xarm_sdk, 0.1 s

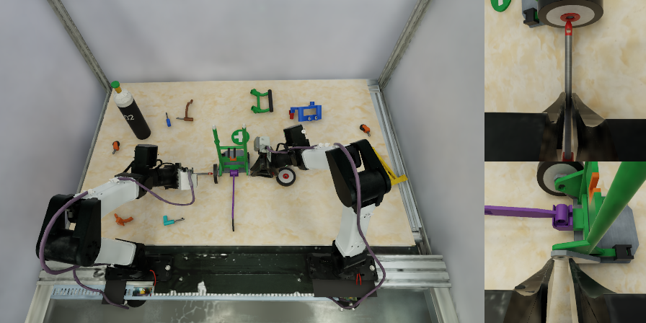R 313 -46 45, -3 93 -36, 100 3 -1, 15. L 300 177 48, 37 -70 -61, -87 -2 -50, 8. Camera -158 -46 946, 49 4 -87, 1 -100 -4
right.set_servo_cartesian([313.4, -45.8, 45.0, -179.1, -69.0, 90.7])
right.set_gripper_position(150)
left.set_servo_cartesian([300.2, 176.9, 48.0, -140.7, -37.8, -115.0])
left.set_gripper_position(74)

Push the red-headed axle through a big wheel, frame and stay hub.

right.set_gripper_position(140)
left.set_servo_cartesian([299.4, 174.6, 46.9, -141.0, -37.4, -114.8])
left.set_gripper_position(0)
